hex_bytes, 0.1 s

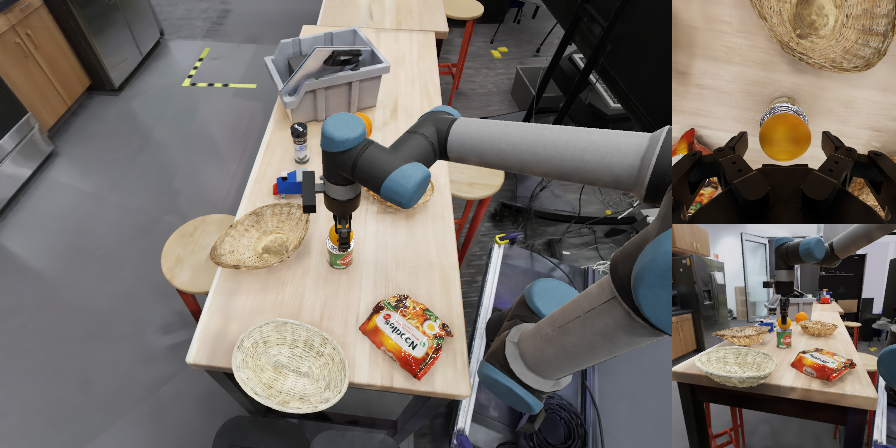R 13 677 484, 0 100 0, -6 0 100, 85. Camera 788, 0 80 60, 100 0 0

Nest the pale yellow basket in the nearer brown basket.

7FF8057CE800800800000
